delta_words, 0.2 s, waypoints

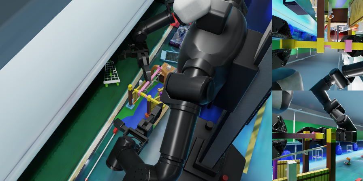R 66 1079 793, 22 -1 -98, -1 100 -1, 12. L 118 1077 641, 56 0 83, 0 -100 0, 20. Camera 1265, 0 83 56, 100 0 0

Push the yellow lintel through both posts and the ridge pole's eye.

R right 0 close 12 L left 8 away 6 tipaway 0 close 11
